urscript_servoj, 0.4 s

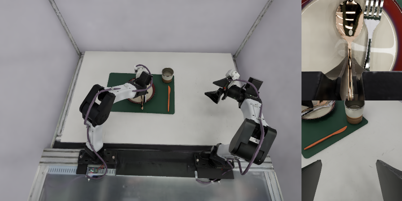R joints -24 79 48 -12 -73 -40, 337 -287 195, 60 78 -19, 79 -61 -2, 86. L joints -35 113 70 -11 -26 -33, 410 98 42, 68 7 -73, 12 -99 2, 4. Camera -166 15 950, 49 2 -87, 3 -100 -1
servoj([-0.4272, 1.3771, 0.8415, -0.2086, -1.2801, -0.6995]) # right
rq_move(3) # right
servoj([-0.6092, 1.9644, 1.2254, -0.1907, -0.4553, -0.5690]) # left
rq_move(244) # left

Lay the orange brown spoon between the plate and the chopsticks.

rq_move(0) # right
servoj([-0.6125, 1.8976, 1.3035, -0.3756, -0.4463, -0.5676]) # left
rq_move(255) # left
